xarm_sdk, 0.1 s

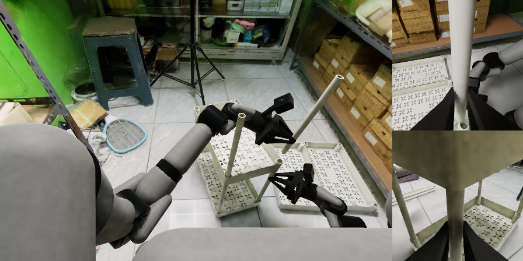R 421 -210 225, 47 88 -8, 88 -47 0, 14. L 429 -208 421, -26 -90 -34, -96 28 -1, 13. Base. Camera 64 62 827, 70 -1 -72, 0 -100 1
right.set_servo_cartesian([420.6, -210.1, 225.3, -178.7, -85.3, 60.4])
right.set_gripper_position(135)
left.set_servo_cartesian([429.0, -207.9, 421.1, -178.3, -70.0, -108.1])
left.set_gripper_position(127)
base.move(0.0, 0.0, 0.0)

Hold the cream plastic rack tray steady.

right.set_servo_cartesian([420.6, -210.1, 225.3, -178.7, -85.3, 60.3])
right.set_gripper_position(0)
left.set_servo_cartesian([420.8, -210.6, 410.4, -178.5, -69.6, -108.1])
left.set_gripper_position(0)
